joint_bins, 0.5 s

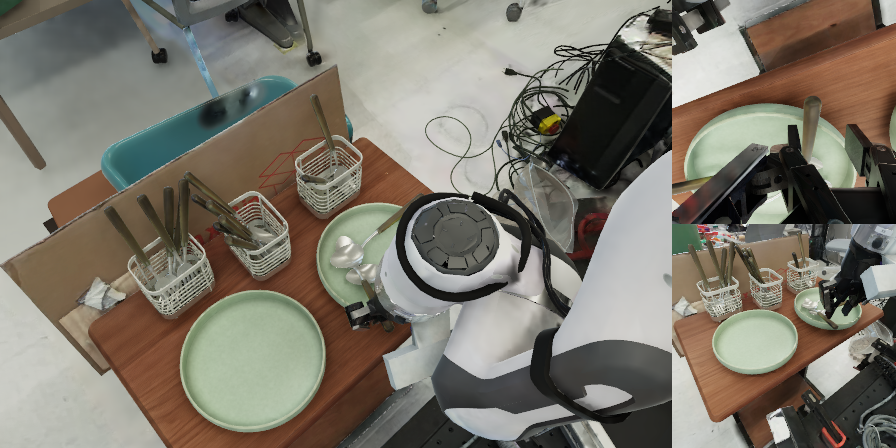R joints 11 3 -16 -157 -33 173 46, 444 -13 95, 23 -9 -97, 33 94 -1, 40. Camera 236 252 822, 42 -35 -84, -64 -77 0

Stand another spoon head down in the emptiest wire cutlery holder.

135 145 117 133 109 141 147 114
